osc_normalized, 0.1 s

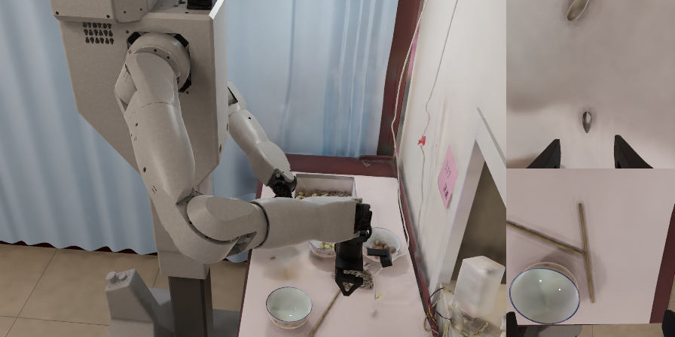R 502 -298 285, 0 1 -100, -1 -100 -1, 89. L 303 124 56, -5 2 -100, -96 28 5, 34. Base. Head 0 62. Camera 389 -1318 1314, -10 82 -56, 99 13 0

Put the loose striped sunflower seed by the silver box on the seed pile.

[0.000, 0.000, 0.000, 0.000, 0.000, 0.000, -0.98, 0.003, 0.003, -0.034, 0.002, -0.007, 0.004, 0.23, 0.000, 0.000, 0.000, 0.000, 0.000]
